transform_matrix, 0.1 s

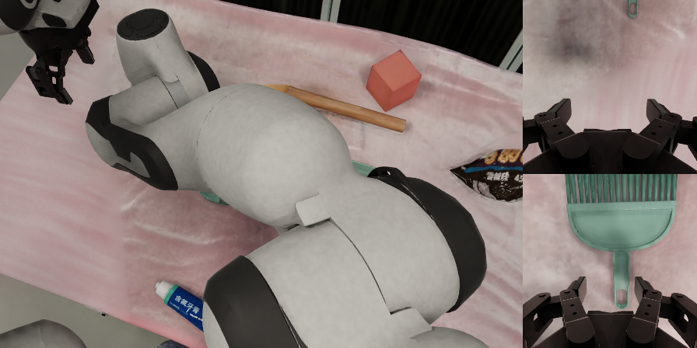R 484 298 28, 0 -1 -100, -99 -11 0, 56. L 496 482 150, 0 -10 -99, -99 -11 1, 84. Camera 87 -14 840, 44 17 -88, 36 -93 0
right matrix: 0.113 -0.994 -0.002 0.484 -0.993 -0.113 -0.014 0.298 0.013 0.004 -1.000 0.028; gripper: 0.056
left matrix: 0.113 -0.994 0.004 0.496 -0.988 -0.113 -0.103 0.482 0.103 0.008 -0.995 0.150; gripper: 0.084

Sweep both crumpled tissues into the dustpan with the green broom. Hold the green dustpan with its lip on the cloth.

right matrix: 0.114 -0.994 -0.005 0.481 -0.993 -0.114 -0.013 0.295 0.013 0.007 -1.000 0.093; gripper: 0.059
left matrix: 0.113 -0.994 0.003 0.495 -0.988 -0.113 -0.104 0.482 0.103 0.009 -0.995 0.150; gripper: 0.085
